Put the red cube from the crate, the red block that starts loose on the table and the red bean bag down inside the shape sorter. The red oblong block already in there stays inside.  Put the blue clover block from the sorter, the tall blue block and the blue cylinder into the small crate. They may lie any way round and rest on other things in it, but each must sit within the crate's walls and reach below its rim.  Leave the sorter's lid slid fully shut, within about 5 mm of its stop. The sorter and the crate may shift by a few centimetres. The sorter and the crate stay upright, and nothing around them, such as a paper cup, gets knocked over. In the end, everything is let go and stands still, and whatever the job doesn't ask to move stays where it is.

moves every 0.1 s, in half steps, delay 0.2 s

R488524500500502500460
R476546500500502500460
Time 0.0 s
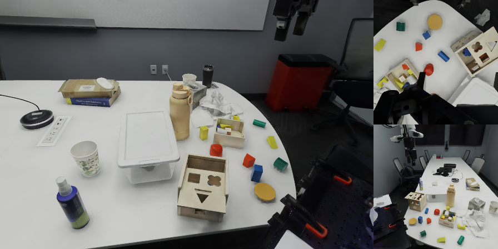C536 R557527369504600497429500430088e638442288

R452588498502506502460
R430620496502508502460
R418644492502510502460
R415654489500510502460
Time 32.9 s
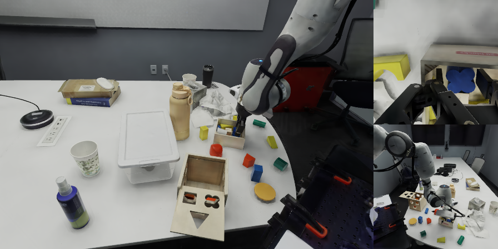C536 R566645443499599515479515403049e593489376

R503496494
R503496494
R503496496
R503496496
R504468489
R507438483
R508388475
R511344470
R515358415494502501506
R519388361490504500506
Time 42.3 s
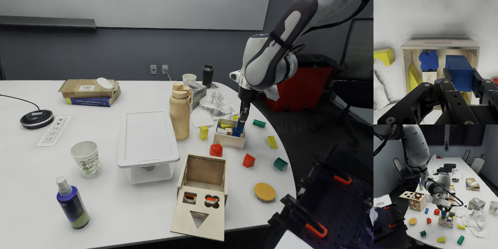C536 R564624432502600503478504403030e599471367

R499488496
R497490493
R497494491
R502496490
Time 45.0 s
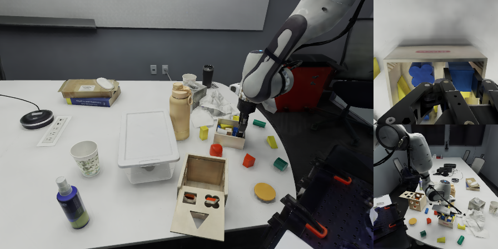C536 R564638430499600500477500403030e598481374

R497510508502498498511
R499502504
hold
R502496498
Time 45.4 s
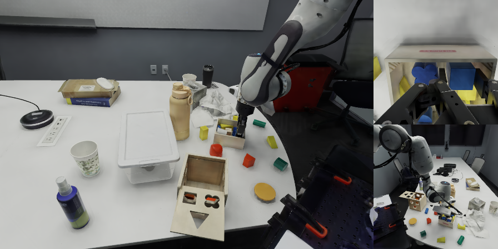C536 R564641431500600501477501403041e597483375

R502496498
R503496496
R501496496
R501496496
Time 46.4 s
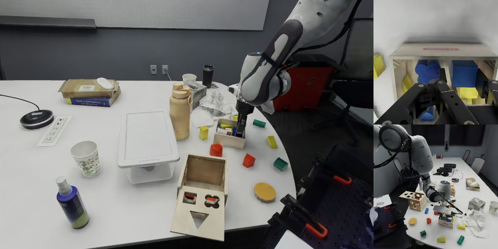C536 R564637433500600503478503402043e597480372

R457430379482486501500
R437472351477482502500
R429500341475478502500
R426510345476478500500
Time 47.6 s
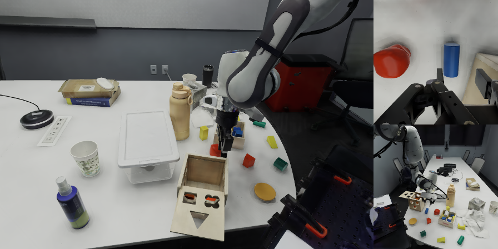C536 R538631387502598482503482402047e591471364

R486538498
R487530502
R487524504
R489516504
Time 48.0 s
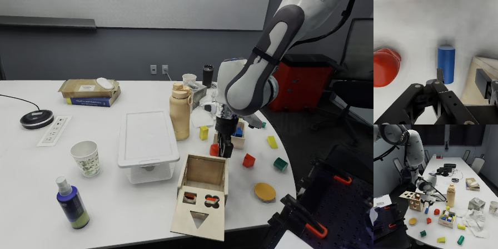C536 R538636385502598480502480402047e589474366

R489512504
R489508504
R489508502
R489508502
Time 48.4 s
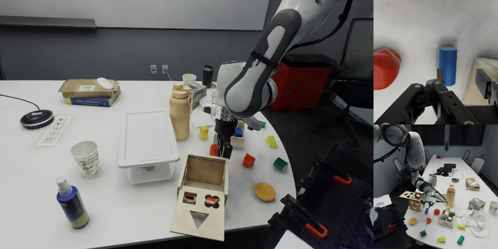C536 R538637385501598480502480402047e589476367

R491508503
R491506503
R494506501
R496502499
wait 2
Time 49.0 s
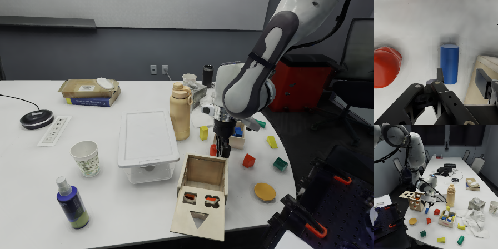C536 R537638385501598480502480402047e588476367

hold
hold
R498514502500500500507
R493532505500500500507
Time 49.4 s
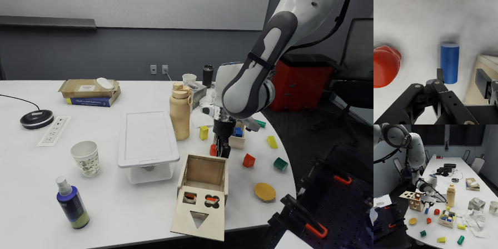C536 R537638385501598479503479402047e587477367

R491544505500500500505
R491552503
R493552503
R495550503
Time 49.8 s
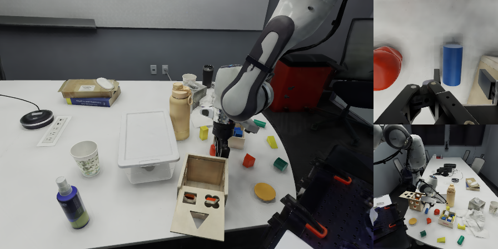C536 R536642385501598479502479402055e586480368

R498542502
R500536498
R500524498
R500512500
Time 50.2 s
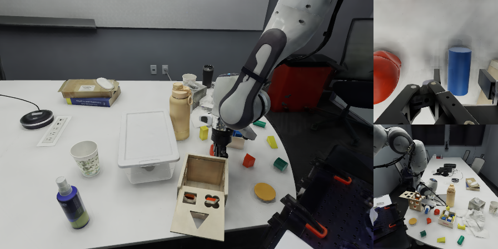C536 R536648385501598479502479402055e584485370

R498506502
hold
R500500502500500500460
R500500500500500500460
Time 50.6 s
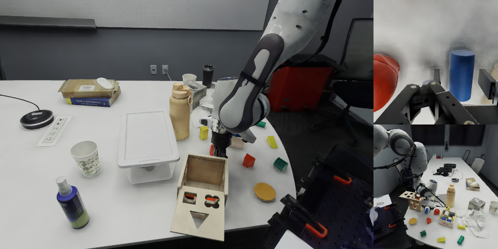C536 R536650385500598479502479402055e584487370

R500502500500500500460
R500502500500500500460
R500500500500500500469
R500500498500500500471
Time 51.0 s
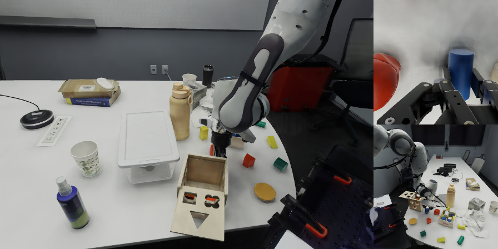C536 R536650385500598479502479402029e584487370

R500500498500500500471
R500500498500502500471
R500500498
R500500498
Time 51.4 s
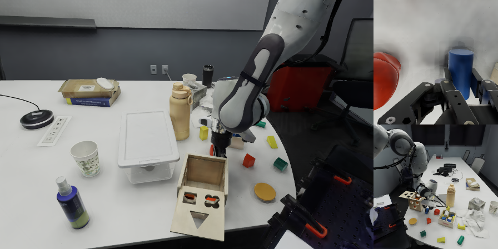C536 R536650385501598479503479402029e584487370

R500500498
R500500500
R505472497
R509444494
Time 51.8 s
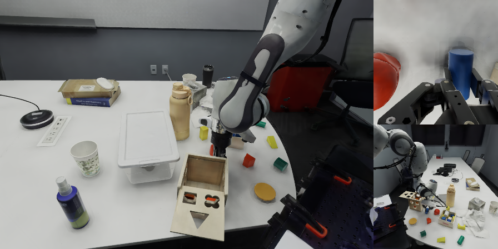C536 R536650385501598479502479402029e584487370

R520402516
R530364540
R544366583505508497490
R555380615509514495490
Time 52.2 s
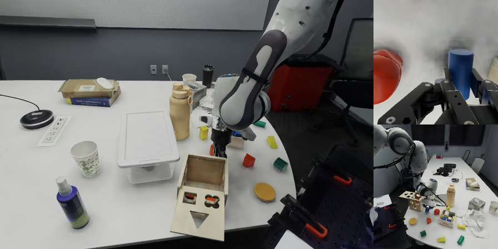C536 R536644388499598480501480402029e587483370

R558410634509516495490
R554436644507516495490
R546452652507516497490
R539460657507516497490
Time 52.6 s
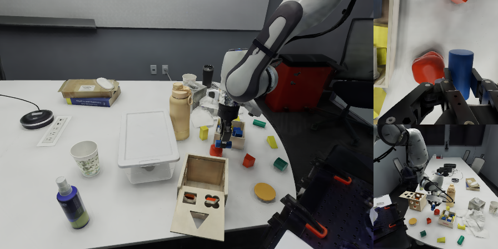C536 R543630409498599487491487401029e595475369

R533466660504516499490
R527472659504516501490
R516496625502512502490
R507518589500508502490
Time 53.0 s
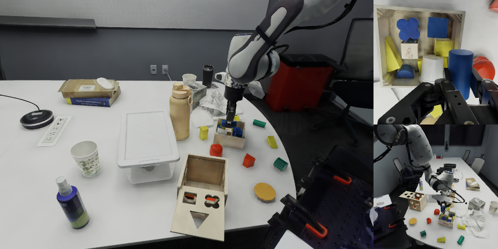C536 R551624434499600494481494402029e598476371

R499532553
R494536535
R492530521
R491524515
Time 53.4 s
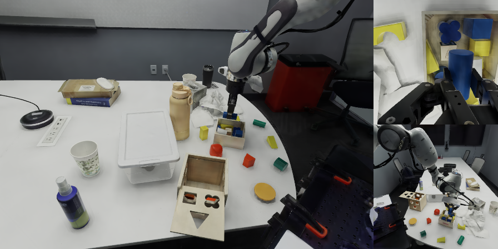C536 R553627446499600496476496403029e599482375

R491514506
R491506505
R491500503
R494494501
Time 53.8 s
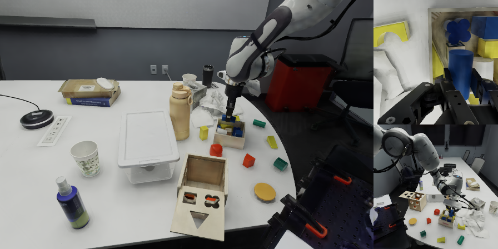C536 R553632447499600496475495403029e599487377

R494492499
R494492497
R494492497
R494492497
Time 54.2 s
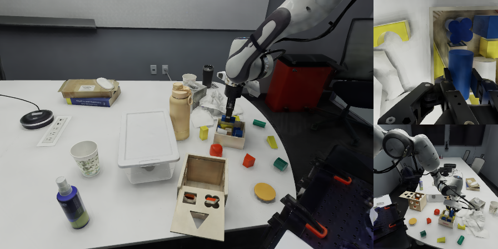C536 R553632448498600496475495403029e598487377

R494492497
R494492499
R496496497
hold
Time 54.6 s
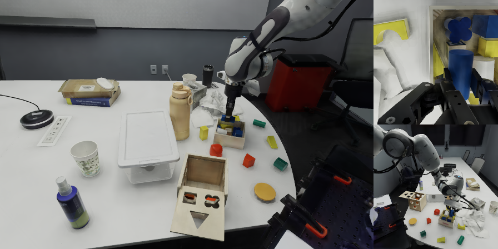C536 R552631448498600494477493403029e598487377

hold
hold
R504498501
R502498500
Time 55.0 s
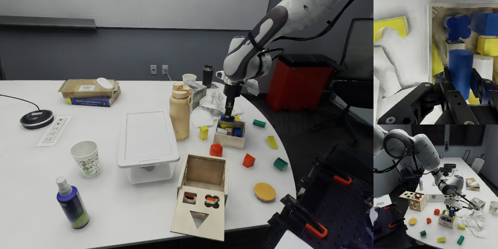C536 R552631447498600494477493403029e597488377

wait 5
R495516505
R490536510498502502490
R490548512
R490558512
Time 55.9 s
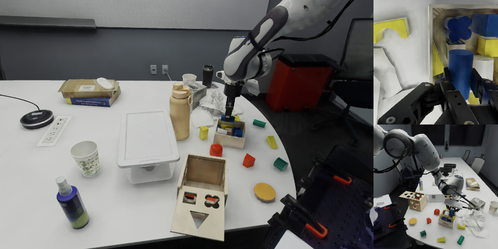C536 R552632448498600493477493403029e597489377

R493558507
R495554503
R495540505
R494526509
